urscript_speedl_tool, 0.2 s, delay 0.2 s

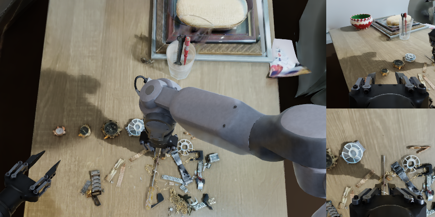R -14 1130 245, -3 99 -17, 98 0 -19, 16. L -275 1047 219, 44 50 75, 86 0 -51, 45. Camera 1163, 0 95 32, 100 0 0

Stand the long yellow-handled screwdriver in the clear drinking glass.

speedl(in_tool([-0.004, -0.003, 0.030, 0.02, -0.02, 0.01]), a=5) # right
rq_move(213) # right
speedl(in_tool([0.000, 0.000, 0.000, 0.00, 0.00, 0.00]), a=5) # left
rq_move(126) # left
